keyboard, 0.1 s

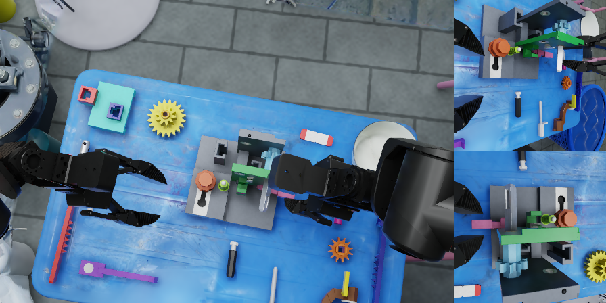R 113 1009 144, -36 93 11, 20 -3 98, 26. L -115 985 129, 72 68 -13, -18 0 -98, 50. Camera 1089, 0 98 21, 100 0 0

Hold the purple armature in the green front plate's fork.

L> a21 f3 s12 q1
